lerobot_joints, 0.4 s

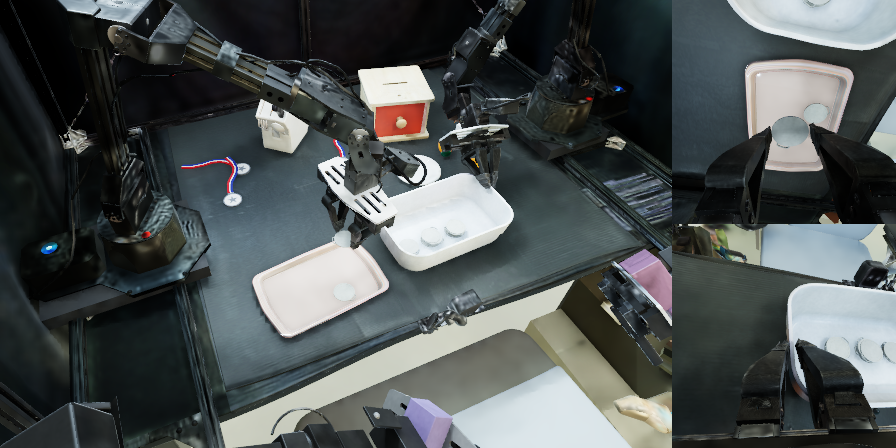R joints -10 12 46 71 65 -160, -144 -167 72, -86 8 -51, -3 98 20, 5. L joints -28 10 18 0 64 -40, -168 150 94, 2 2 -100, -98 -20 -3, 36. Camera -635 377 680, 62 -28 -73, -41 -91 0
{"right_j1.pos": -9.6, "right_j2.pos": 12.3, "right_j3.pos": 46.2, "right_j4.pos": 70.9, "right_j5.pos": 64.7, "right_j6.pos": -160.1, "right_grip.pos": 8, "left_j1.pos": -28.3, "left_j2.pos": 10.0, "left_j3.pos": 17.9, "left_j4.pos": 0.5, "left_j5.pos": 64.1, "left_j6.pos": -40.5, "left_grip.pos": 57}

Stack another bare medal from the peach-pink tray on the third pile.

{"right_j1.pos": -9.6, "right_j2.pos": 12.3, "right_j3.pos": 46.2, "right_j4.pos": 70.9, "right_j5.pos": 64.7, "right_j6.pos": -160.1, "right_grip.pos": 1, "left_j1.pos": -22.7, "left_j2.pos": 24.9, "left_j3.pos": -12.4, "left_j4.pos": 0.3, "left_j5.pos": 77.5, "left_j6.pos": -27.7, "left_grip.pos": 40}
